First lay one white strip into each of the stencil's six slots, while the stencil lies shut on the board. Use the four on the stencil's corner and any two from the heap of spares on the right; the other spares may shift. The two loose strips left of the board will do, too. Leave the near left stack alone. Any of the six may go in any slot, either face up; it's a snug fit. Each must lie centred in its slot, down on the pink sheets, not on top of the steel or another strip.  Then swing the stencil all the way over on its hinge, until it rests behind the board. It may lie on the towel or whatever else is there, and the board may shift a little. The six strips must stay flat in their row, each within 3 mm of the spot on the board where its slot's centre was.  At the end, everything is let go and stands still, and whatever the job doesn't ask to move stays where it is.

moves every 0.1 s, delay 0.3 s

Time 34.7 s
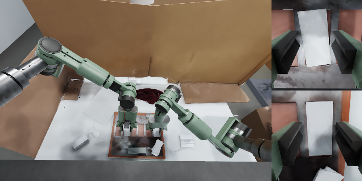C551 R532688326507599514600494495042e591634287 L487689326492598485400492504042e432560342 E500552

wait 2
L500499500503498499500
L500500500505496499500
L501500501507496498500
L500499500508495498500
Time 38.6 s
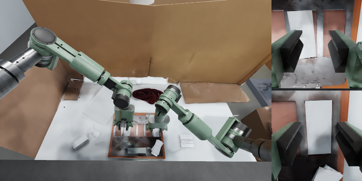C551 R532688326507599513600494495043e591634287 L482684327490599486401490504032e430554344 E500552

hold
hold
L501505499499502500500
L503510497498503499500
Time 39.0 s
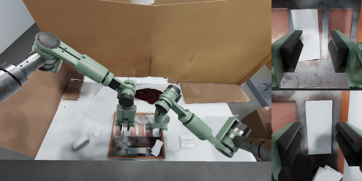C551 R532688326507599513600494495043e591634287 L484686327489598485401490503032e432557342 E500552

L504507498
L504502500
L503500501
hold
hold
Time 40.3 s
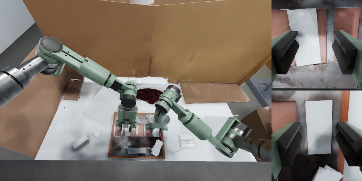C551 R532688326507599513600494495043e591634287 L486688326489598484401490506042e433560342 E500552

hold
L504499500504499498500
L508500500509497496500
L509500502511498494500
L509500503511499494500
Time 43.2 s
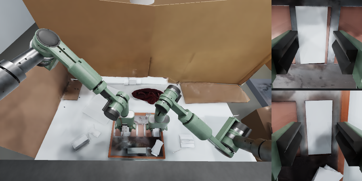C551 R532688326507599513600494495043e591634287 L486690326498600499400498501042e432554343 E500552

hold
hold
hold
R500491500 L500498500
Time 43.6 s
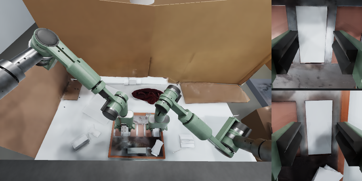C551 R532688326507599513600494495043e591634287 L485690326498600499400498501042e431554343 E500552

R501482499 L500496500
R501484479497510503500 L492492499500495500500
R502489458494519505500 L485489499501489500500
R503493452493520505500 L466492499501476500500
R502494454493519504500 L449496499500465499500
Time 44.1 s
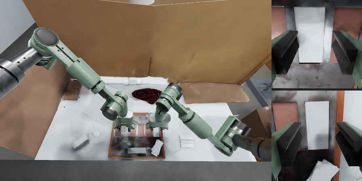C551 R532682323506599512599496488043e590634285 L483689326498600499400498497042e428553344 E500552

R501503468494513503500e504506479 L442498500500462499500
R501512482497507502500e510504488 L442498498501461500500
R501513492499503501500 L443498498501462500500
R501510497 L444499499500463499500
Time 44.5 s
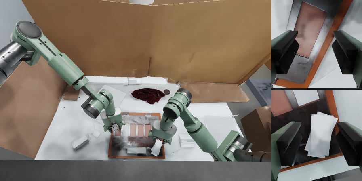C551 R532680304500600501593500463043e588637274 L465686326499600500413499451042e410552348 E500552

R501505499 L458506500500473499500
L471512500500482500500
Re504499509 L487512499500491500500
Re505498511 L497511499e492516495
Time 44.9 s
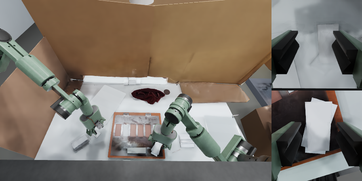C551 R532684303499600500592501460043e591638271 L443686325499600500446500416042e387556348 E500552

L500506500e495511497
L499502498
hold
hold
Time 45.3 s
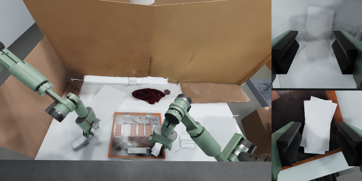C551 R533685302500600500592500460043e592638273 L438691324500600500456500410042e378562346 E500552

R500505500 L501504500500503500500
R499510501 L502508500500505500500
R499509500 L502507500500504500500
R500506500 L501505499
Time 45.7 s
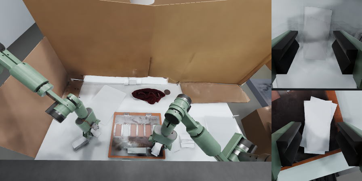C551 R532685303500600500592501460043e592638273 L439691325500600500455500411042e379563346 E500552

R501503500e504499506 L500503499e497506498
Re503499506 Le496504498
hold
hold
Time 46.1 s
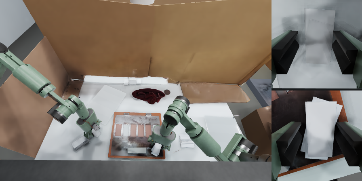C551 R532688302500600500592500460043e594639272 L439694324499600500451500413042e379565346 E500552

hold
R500500500500499500490 L500500500500501500489
R500499500500499500490 L500499500500501500489
R500499500500500500492 L500499500500500500492
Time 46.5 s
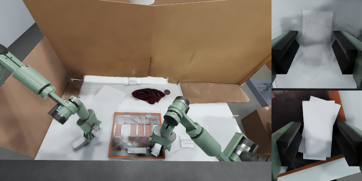C551 R532688302500600500592500460043e594639273 L439694324500600500451500413042e379566345 E500552

hold
hold
hold
R500491500 L500488500
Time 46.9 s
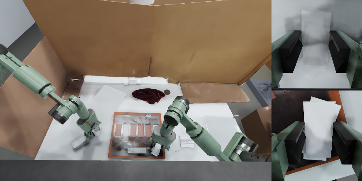C551 R532688302500600500592500460033e594638273 L439694325500600500451500413034e379565345 E500552

R499481500 L500476500
R494484520503492498500 L513474502499513500500
R489491539505484496500 L525476502497526499500
R487496547506482496500 L534487501495534499500e539477508
R487499549507481496500 L541496503495540499500e551483506
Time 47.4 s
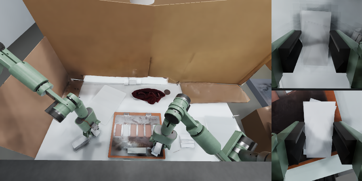C551 R533684304501600501593499463033e593637277 L440688324499600499447499415034e380561346 E500552

R487502537506485497500 L542499501495541499500
R487505526504490497500 L541500499494541499500
R489507511502495498500 L536502501495533500500
R491507501 L531504501496525500500
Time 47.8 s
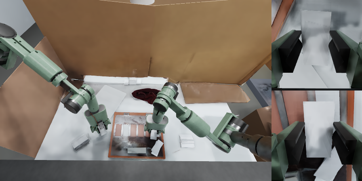C551 R527683323505599510599496489033e588632292 L455683324499600492410495457034e397552349 E500552

R495504499e501497505 L522507501498513500500
Re504497507 L513509503
L505505500
hold
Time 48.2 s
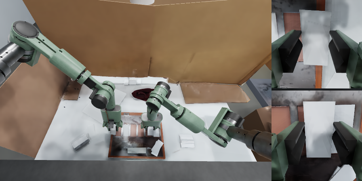C551 R523686327507599513600494495033e586630296 L469685326495599487400495502034e415551348 E500552

hold
hold
R497504500500499501500 L504504499501501498500
R494508500 L508509498502502497500
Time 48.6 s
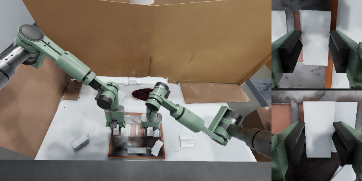C551 R523686327507599513600494496033e586629297 L472686326495599487400495502034e418553347 E500552

R494506499 L507507499
R495502499 L505502500
R497500499 L503500501
hold
hold
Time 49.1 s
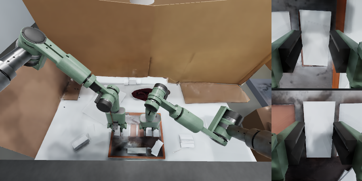C551 R521688327506599513600495496033e586629296 L474689326497599489400497503034e419555347 E500552

hold
hold
R500500498
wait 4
R500499500501500500511 L500500500501500500511
R500499500501500500511 L500500500501500500511
R500498500500500500509 L501498500500500499509
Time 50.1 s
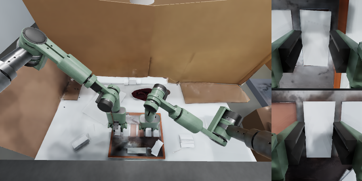C551 R521688327506599513600495496033e586629296 L475689326497599489400497503034e420555347 E500552

R500497501 L500497499
R500498500 L500498499
hold
Re502498504
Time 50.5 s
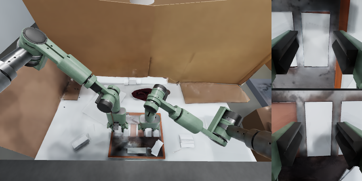C551 R521688326506599514600494496043e586629296 L475689325497599489400497504042e420555347 E500552

Re502498504
hold
hold
hold
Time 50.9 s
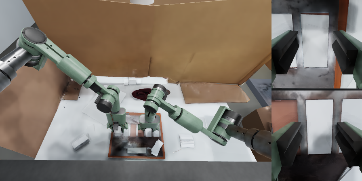C551 R520688326506599513600495496043e586629297 L475689325497599489400497504042e419555347 E500552

hold
R501491499500501501500 L498491498500495501508
R502482497500503501500 L496482496500490501508
R512485478497518502500 L490485489502475501507
R521491460494532504500 L484491482503461501500
R524495456493534505500 L483493480503458501500
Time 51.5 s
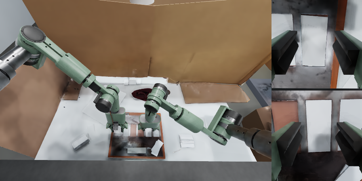C551 R521684326505599514600495494043e586630294 L474685324497599489400497496048e417553347 E500552

R523495457493533505500 L482494479503457501500
R516504469495523504500 L482494479503458501500
R509512480497514502500 L482494479502458501500
R505512490498507500500e511503492 L483494480502458501500
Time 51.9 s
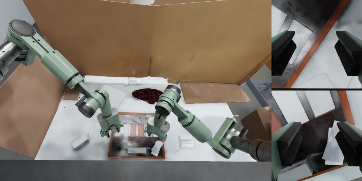C551 R529680311503600504588500452043e588634285 L468682317501600493419496442049e411551348 E500552

R502510497e510501502 L482495479502457501500
R500505501 L486496483502468501500e481532493
R500502500 L490497487501479501500e486527493
L495499493500489500500
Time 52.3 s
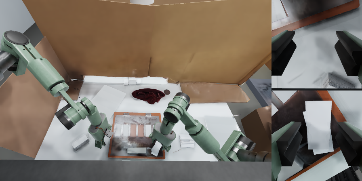C551 R532684303500600500577499436043e592638275 L460679308502600498474498404049e401560348 E500552

L499500498
hold
hold
hold
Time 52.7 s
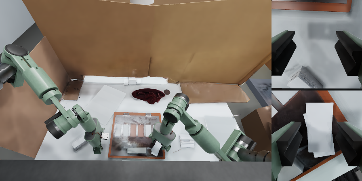C551 R532685303500600500577500436043e593638276 L456678303501600500501499400049e395569346 E500552

R500504500
R500509499
R500509499500499500500
R500507499
R500503500
hold
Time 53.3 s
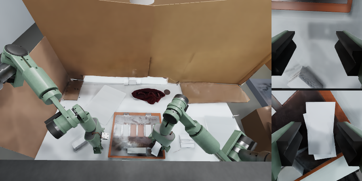C551 R532688303500600500577500437043e594638275 L456678303501600500501500400049e395569346 E500552

hold
hold
R501501499
hold
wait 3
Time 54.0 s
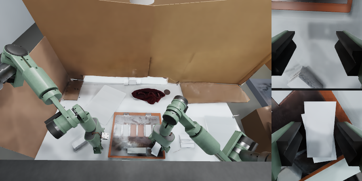C551 R532689303500600500578500437043e594638274 L456678303501600500501500400049e395569346 E500552

hold
R500500500500500500490
R500500500500500500490
R500500500500500500492
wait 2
